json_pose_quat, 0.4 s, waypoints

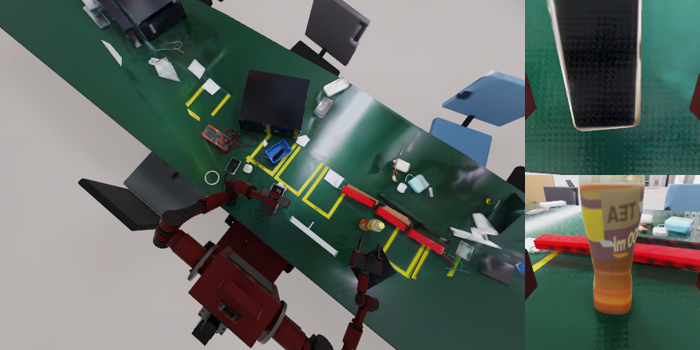R 556 -440 133, 93 34 -13, 34 -94 -1, 92. L 430 113 120, 6 -3 -100, 17 -98 4, 92. Camera 288 94 1472, 15 12 -98, 62 -79 0
{"right": {"position": [0.556, -0.440, 0.133], "rotation": [0.117, -0.742, -0.128, -0.647], "gripper": 0.092}, "left": {"position": [0.430, 0.113, 0.120], "rotation": [0.017, 0.996, 0.088, 0.031], "gripper": 0.092}}

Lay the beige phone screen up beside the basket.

{"right": {"rotation": [0.118, -0.743, -0.128, -0.647]}, "left": {"position": [0.426, 0.120, 0.122], "rotation": [-0.001, 0.994, 0.109, 0.025]}}
